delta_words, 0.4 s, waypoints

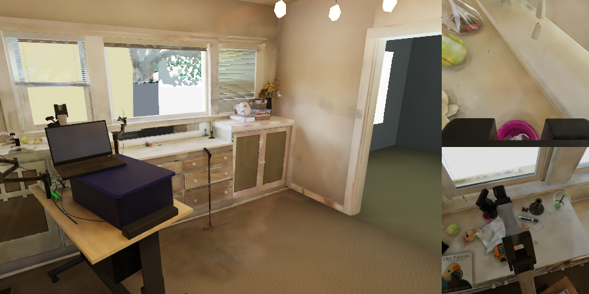R -1595 581 2442, -77 63 -5, -4 4 100, 12. Camera 617, 0 27 96, 100 0 0

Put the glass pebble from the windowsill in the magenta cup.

R tipaway 0 open 15
